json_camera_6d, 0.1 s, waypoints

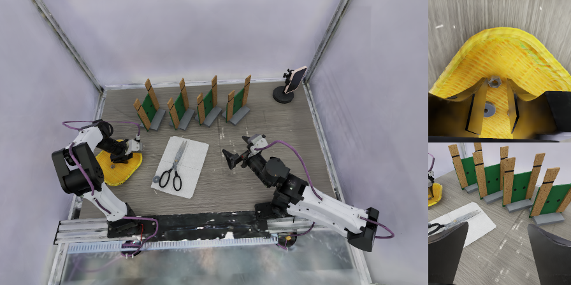R 78 8 822, -60 -71 37, 80 -54 26, 87. L -406 73 1047, 41 38 83, 10 88 -46, 28. Camera 977, -2 -46 -89
{"right": {"position": [0.078, 0.008, 0.822], "rotation": [-0.014, -0.453, -0.891, 0.803, -0.536, 0.260], "gripper": 0.087}, "left": {"position": [-0.406, 0.073, 1.047], "rotation": [0.905, -0.270, -0.328, 0.098, 0.883, -0.458], "gripper": 0.028}}

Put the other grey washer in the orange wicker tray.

{"right": {"position": [0.079, 0.008, 0.822], "rotation": [-0.013, -0.448, -0.894, 0.808, -0.531, 0.255], "gripper": 0.087}, "left": {"position": [-0.396, 0.066, 1.020], "rotation": [0.905, -0.270, -0.328, 0.100, 0.885, -0.454], "gripper": 0.029}}
